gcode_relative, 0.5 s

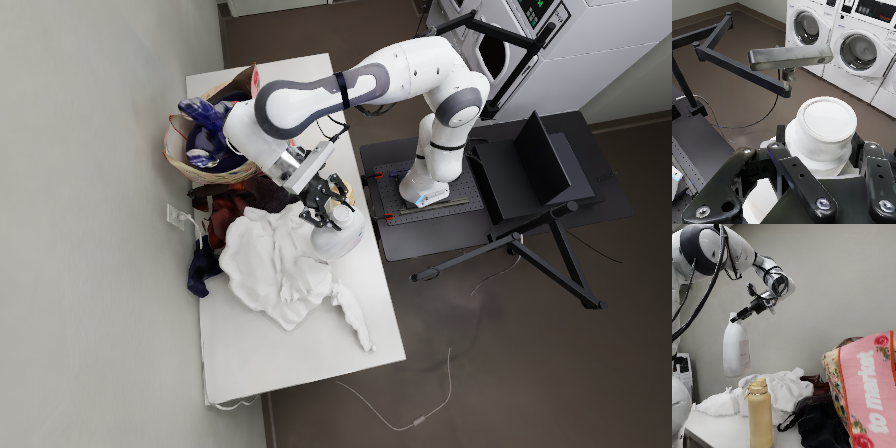R 398 249 509, -59 63 -50, 72 69 1, 56. Camera 465 471 1196, -6 -29 -95, -98 20 0

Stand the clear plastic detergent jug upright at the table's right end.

G91 G1 X3.9 Y-139.1 Z31.7 A-0.2 B-0.2 C-14.2 S16.4
